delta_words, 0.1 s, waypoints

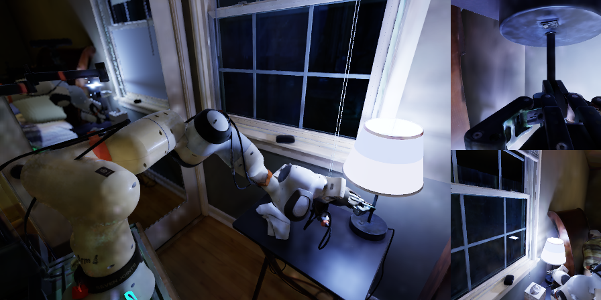R 475 585 605, 89 44 -8, 8 1 100, 10. Camera 686, -3 46 89, 100 7 0

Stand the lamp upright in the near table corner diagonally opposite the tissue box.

R left 2 up 20 near 1 tipaway 0 close 10
